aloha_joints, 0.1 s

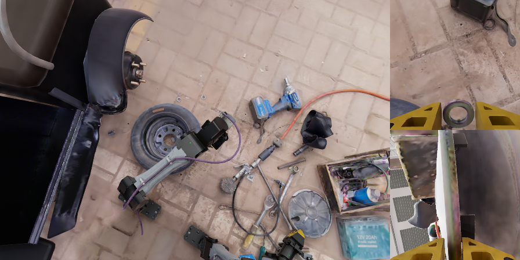R joints -72 114 38 43 -56 62, 247 -497 56, 93 -19 -31, -30 8 -95, 8. L joints -22 101 98 -50 -4 -5, 434 14 242, 58 -17 -80, -27 -96 1, 21. Camera 197 -24 1295, 17 12 -98, 50 -86 -1
[-0.381, 1.765, 1.705, -0.867, -0.064, -0.090, 0.22, -1.260, 1.986, 0.657, 0.745, -0.981, 1.089, 0.09]

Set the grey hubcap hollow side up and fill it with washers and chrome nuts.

[-0.408, 1.698, 1.711, -0.831, -0.086, -0.094, 0.00, -1.260, 1.986, 0.657, 0.745, -0.981, 1.089, 0.00]
